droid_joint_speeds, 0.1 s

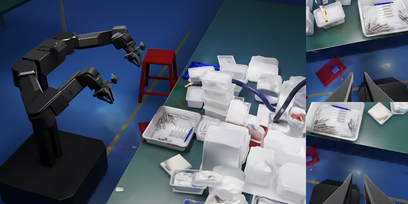R joints -84 44 68 -114 -66 -55 88, 601 -193 264, 56 10 -82, 18 -98 0, 19. L joints 87 -43 -72 113 65 54 -89, 604 196 268, 55 -5 -83, -18 -98 -6, 18. Torso joints 140. Base. Camera 1270 -1497 1248, -27 78 -56, 95 33 0

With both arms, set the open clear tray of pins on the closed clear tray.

[0.00, 0.00, 0.00, 0.00, 0.00, 0.00, 0.00, 0.80, 0.00, 0.00, 0.00, 0.00, 0.00, 0.00, 0.00, 0.82, 0.000, 0.035, 0.033, -0.03]
